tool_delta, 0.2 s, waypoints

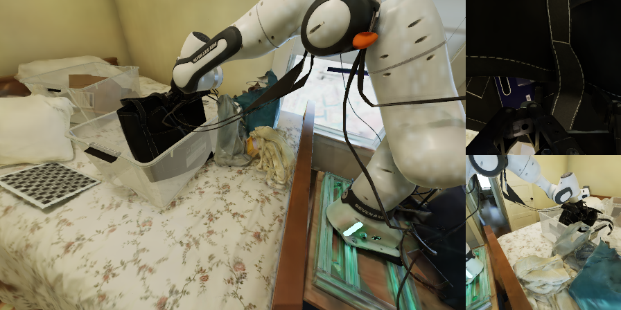R -270 334 772, -50 82 27, -48 0 -88, 55. Camera 603, 4 62 78, 100 -6 0

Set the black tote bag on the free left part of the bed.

R498500505500500500499
